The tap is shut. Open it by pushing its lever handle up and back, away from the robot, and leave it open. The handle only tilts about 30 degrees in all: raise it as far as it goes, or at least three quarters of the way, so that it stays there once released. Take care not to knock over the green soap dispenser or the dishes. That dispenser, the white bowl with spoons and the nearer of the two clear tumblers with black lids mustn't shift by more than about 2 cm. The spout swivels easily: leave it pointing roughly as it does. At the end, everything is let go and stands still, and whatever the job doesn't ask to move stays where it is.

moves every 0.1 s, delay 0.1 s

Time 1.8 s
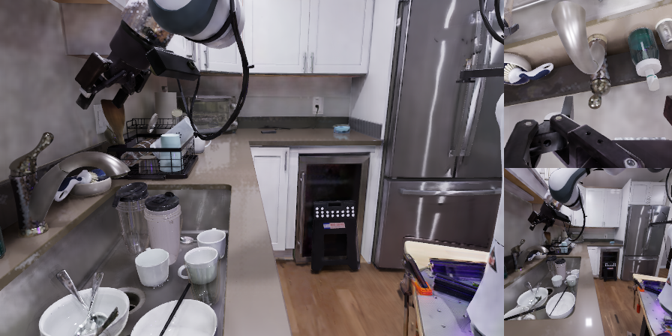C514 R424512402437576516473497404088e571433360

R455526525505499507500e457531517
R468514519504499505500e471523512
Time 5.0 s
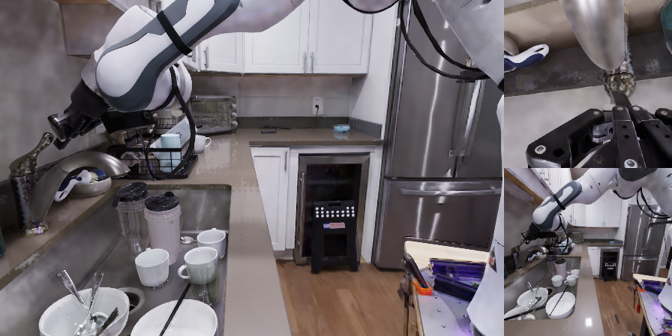C514 R397529413430569518474500403000e546455370

R479493501
R479491501
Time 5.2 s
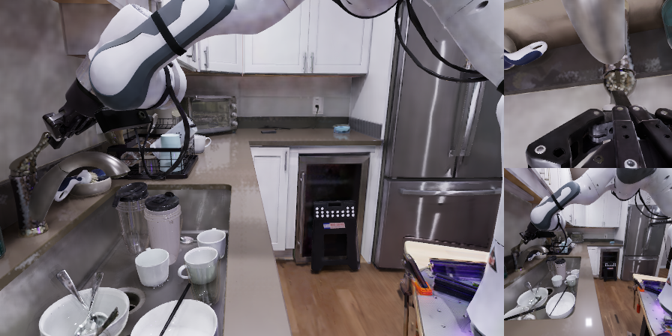C514 R394529413431570518475500403000e544457370

R477487501
R477487501
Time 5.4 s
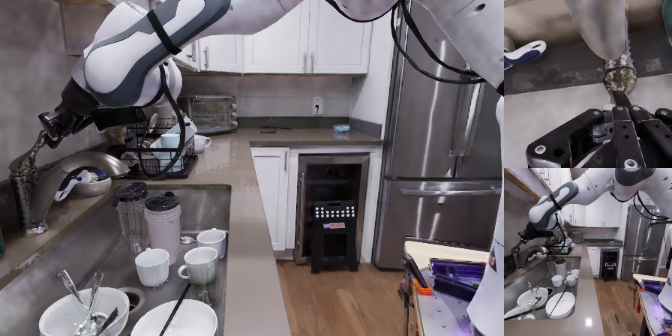C514 R393529413432571518475500403000e543459370

R477489501
R478491500
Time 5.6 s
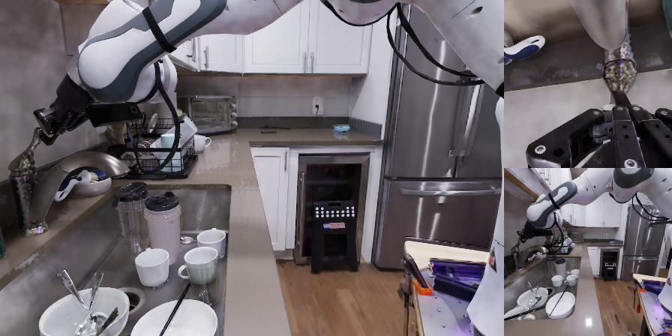C514 R390527413432571518475500403000e542460370

R479493500
R481495499
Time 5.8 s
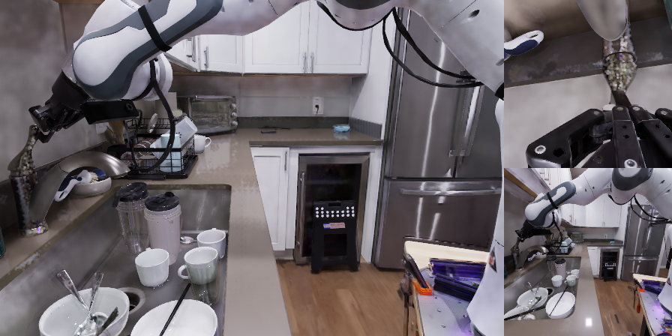C514 R388526414431571518475500403000e541462370

R483497499
R485499499
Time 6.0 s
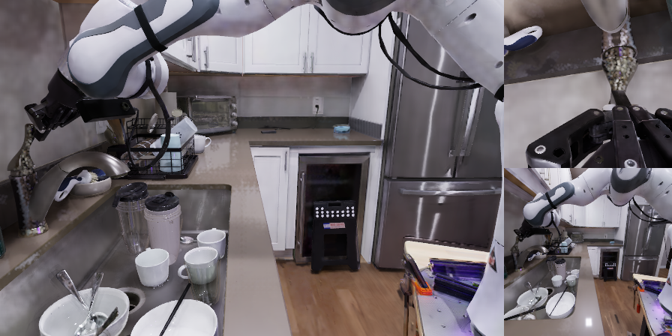C514 R386525414431570518475500403000e540464370

R486500499
R487500499
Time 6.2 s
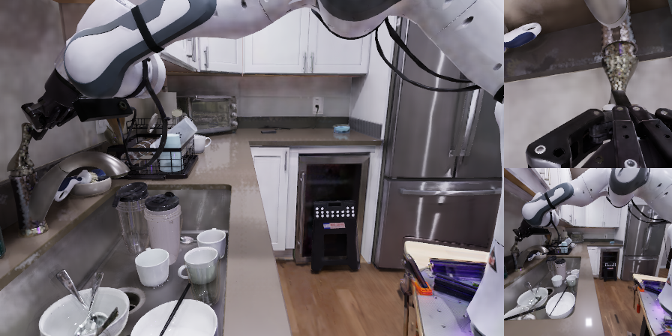C514 R385525414431570518475500403000e539465370

R487499498
R487498498
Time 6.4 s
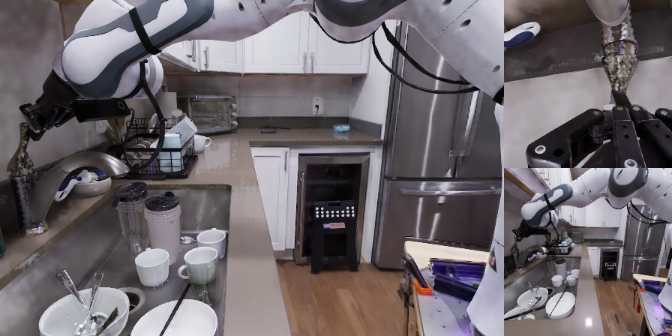C514 R383525414431570518475499403000e538467370

R487498498
R488496498
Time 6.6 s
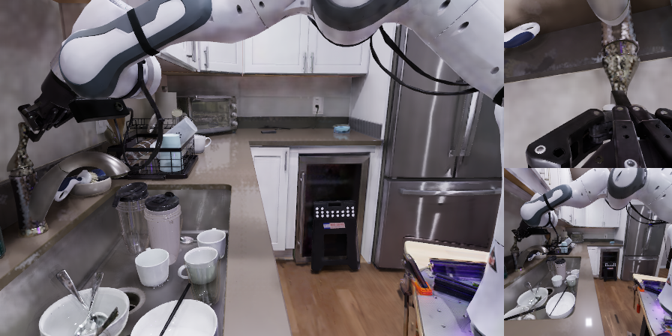C514 R383526414432571517475500403000e537468371

R488495497
R501492494
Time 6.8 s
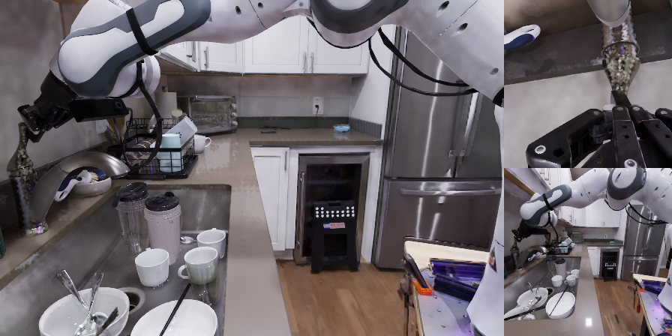C514 R383526415433572517475500403000e537469371

R513489490
R527483487501502502540
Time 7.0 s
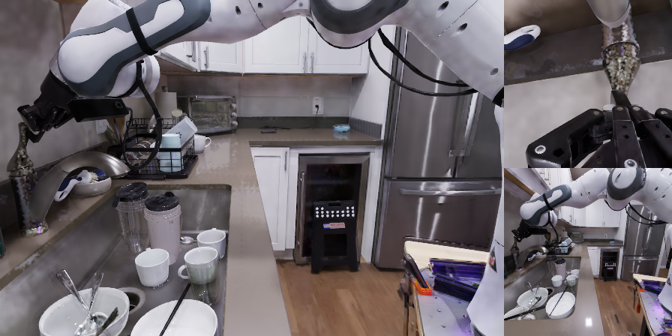C514 R383526415433572517475500403000e537468371

R539478483501502501540
R548476482500502499540
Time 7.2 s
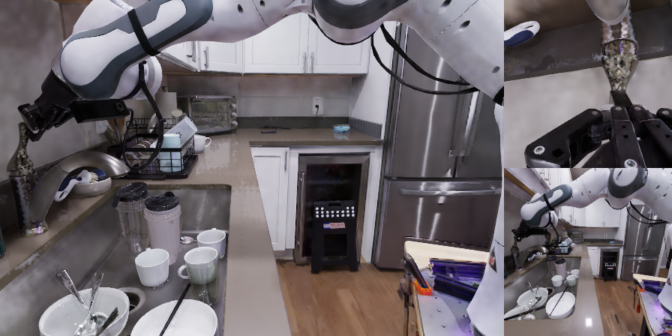C514 R384525414431570518475500403007e539466370

R548480484499502497540
R556476484499502497540
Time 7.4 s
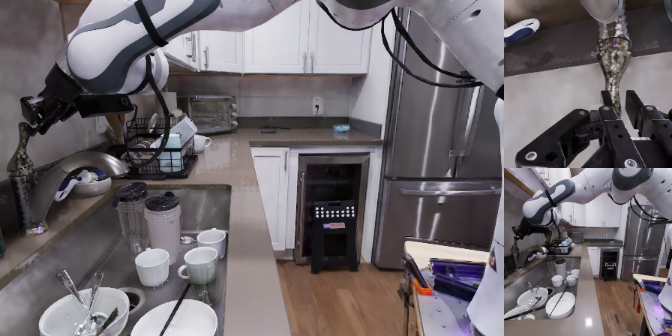C514 R387521412430569518475500403025e542460369

R562471483499502497540
R553478487499502497540
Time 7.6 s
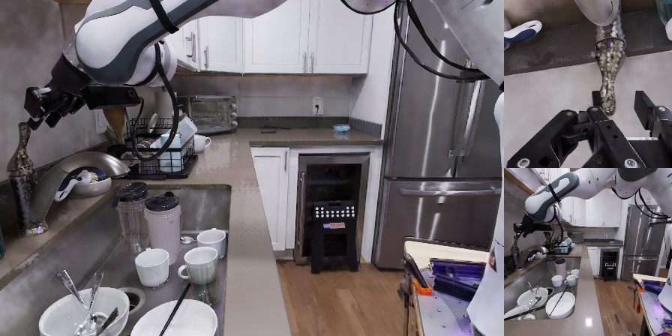C514 R392517410430569518475500403042e546454367

R542486490499502497540
R530495494499502498532
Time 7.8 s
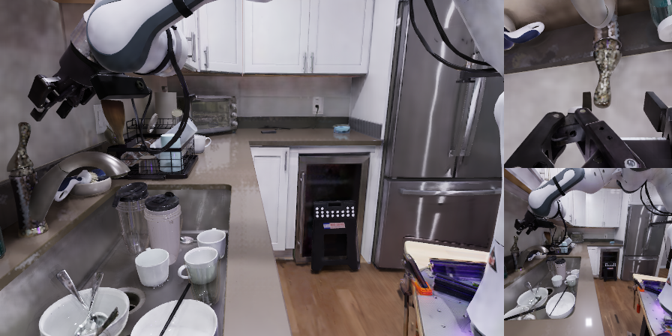C514 R398513408430569518475501403060e551449366

R521502497499502498523
R516504498499502498514
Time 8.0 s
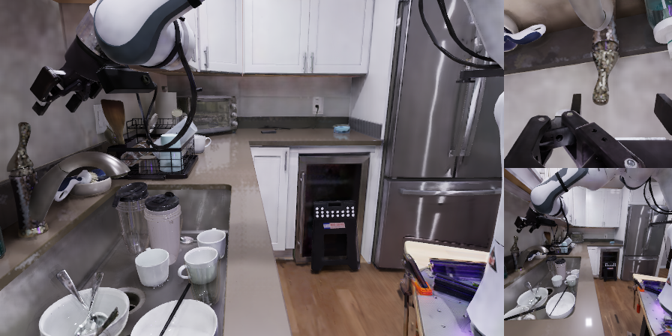C514 R400512408431570518475501403078e553446365

R513503499499502499505
R511500499
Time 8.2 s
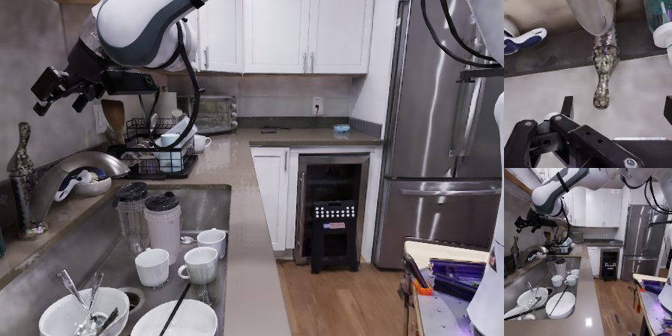C514 R402513408431570518475501403088e554446365

R507498498
R504498497
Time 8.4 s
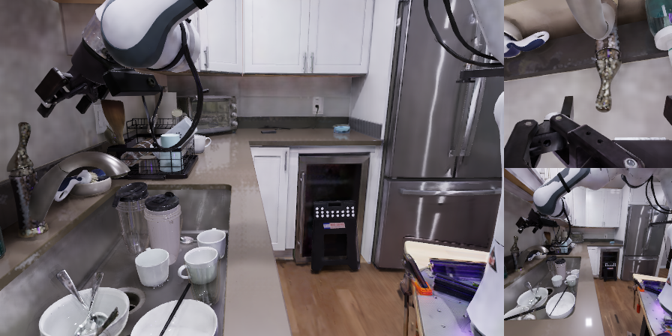C514 R403513408432571519474500403088e555445365

R501498497
hold
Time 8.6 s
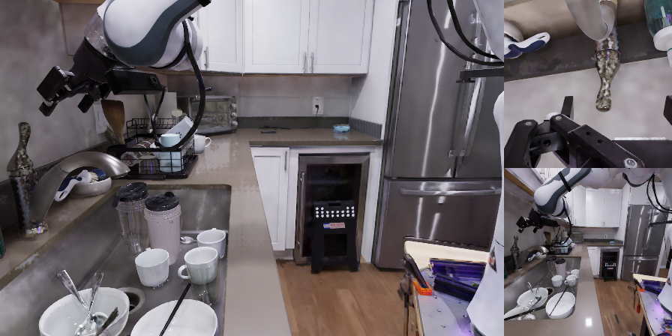C514 R404512407432571519474500404088e556444364

R498501500
R498502501
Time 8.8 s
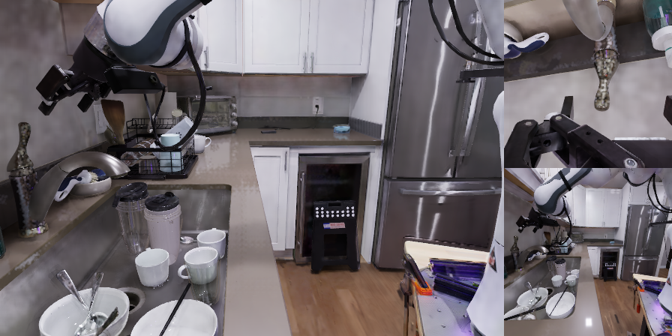C514 R405512407432571519474500404088e556444364

R498501501
R498501501
R497501501
R497501501
R497501501
R497501501
R497501501
R497501501
R497500501
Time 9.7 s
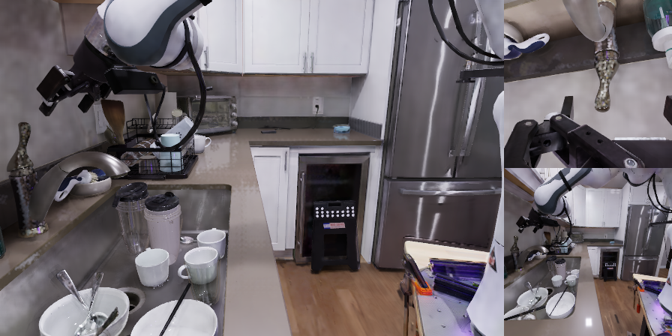C514 R405513407432571519474500404088e556444364

R497499501
R498499500
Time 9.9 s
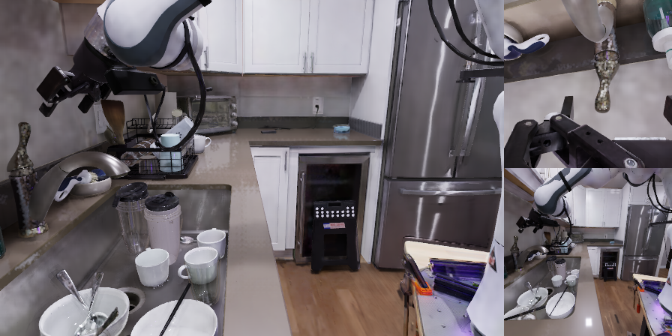C514 R405513407432571519474500404088e556444364

hold
hold
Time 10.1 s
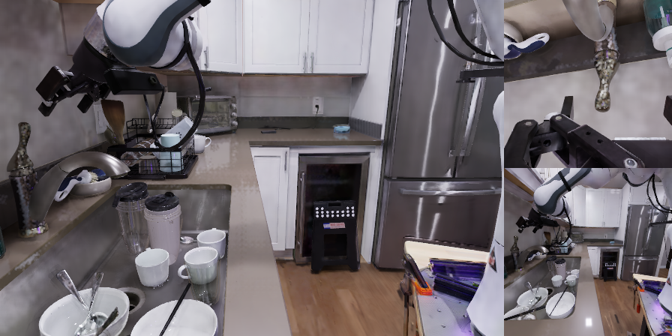C514 R404513407432571519473500404088e555444364

hold
hold
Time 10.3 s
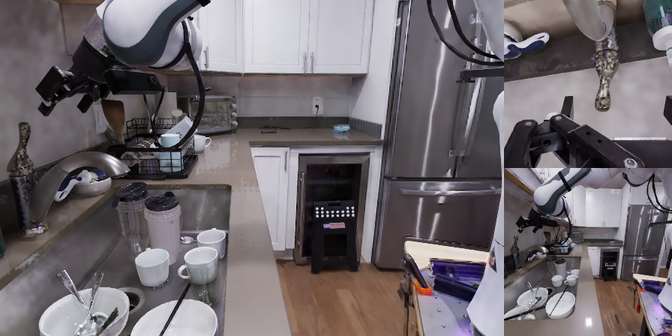C514 R404513407432571519473500404088e555444364

hold
hold
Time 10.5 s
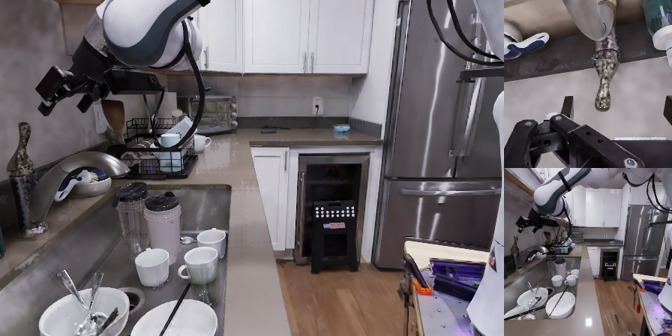C514 R404513407432571519473500404088e555444364

hold
hold
